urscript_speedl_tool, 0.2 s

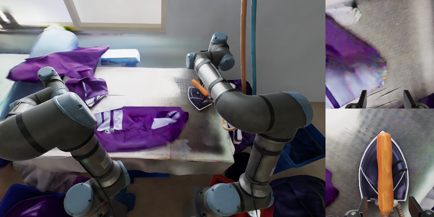R 290 803 760, 0 100 0, 86 0 51, 60. L -524 878 573, 0 100 0, -97 0 25, 55. Camera 992, 2 83 56, 100 -2 0

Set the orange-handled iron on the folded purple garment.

speedl(in_tool([-0.001, 0.000, 0.051, 0.00, 0.00, 0.00]), a=5) # right
rq_move(79) # right
speedl(in_tool([0.000, 0.000, 0.000, 0.00, 0.01, -0.02]), a=5) # left
rq_move(94) # left
